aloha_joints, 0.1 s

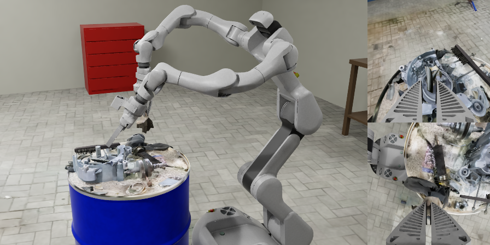R joints 70 -40 -134 -95 35 -28 63, 535 -223 201, 0 -1 -100, 98 20 0, 9. L joints -15 9 50 -58 -62 66 21, 758 3 162, 55 -19 -81, -42 -90 -7, 33. Camera 1021 1686 865, -32 -88 -34, -94 34 0
[-0.256, 0.164, 0.870, -1.004, -1.085, 1.156, 0.365, 0.27, 1.227, -0.701, -2.333, -1.660, 0.614, -0.480, 1.106, 0.07]

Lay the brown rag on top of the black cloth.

[-0.256, 0.164, 0.870, -1.004, -1.085, 1.156, 0.365, 0.28, 1.182, -0.698, -2.340, -1.508, 0.575, -0.358, 1.154, 0.05]
